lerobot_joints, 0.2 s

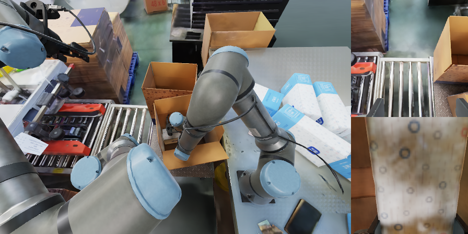R joints -24 -135 -125 -12 74 -34, 375 -16 155, 25 -12 -96, 95 20 23, 82. L joints -45 -53 -110 -85 71 41, 373 405 760, 50 0 -86, -1 -100 -1, 87. Camera -106 -8 1102, 54 5 -84, 3 -100 -4
{"right_j1.pos": -23.8, "right_j2.pos": -135.1, "right_j3.pos": -125.5, "right_j4.pos": -11.7, "right_j5.pos": 73.8, "right_j6.pos": -34.3, "right_grip.pos": 94, "left_j1.pos": -45.5, "left_j2.pos": -52.7, "left_j3.pos": -110.2, "left_j4.pos": -85.2, "left_j5.pos": 71.0, "left_j6.pos": 41.0, "left_grip.pos": 100}

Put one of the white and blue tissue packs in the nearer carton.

{"right_j1.pos": -23.7, "right_j2.pos": -134.7, "right_j3.pos": -125.7, "right_j4.pos": -12.0, "right_j5.pos": 73.8, "right_j6.pos": -34.2, "right_grip.pos": 100, "left_j1.pos": -45.5, "left_j2.pos": -52.7, "left_j3.pos": -110.2, "left_j4.pos": -85.2, "left_j5.pos": 71.0, "left_j6.pos": 41.0, "left_grip.pos": 100}
